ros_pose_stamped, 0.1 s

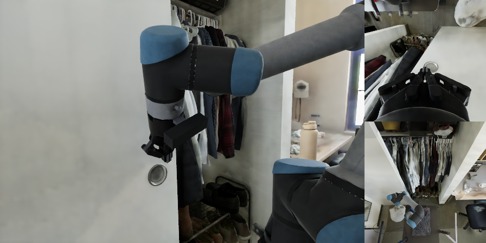R 223 245 262, 50 -29 -82, 0 94 -34, 1. Camera -166 480 403, 80 -59 -11, -60 -80 -3
pose: {position: {x: 0.2231, y: 0.2450, z: 0.2622}, orientation: {x: -0.045, y: 0.952, z: -0.165, w: 0.253}}
gripper: {position: 0.0012}

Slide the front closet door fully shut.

pose: {position: {x: 0.2253, y: 0.2450, z: 0.2584}, orientation: {x: -0.045, y: 0.953, z: -0.164, w: 0.252}}
gripper: {position: 0.0004}
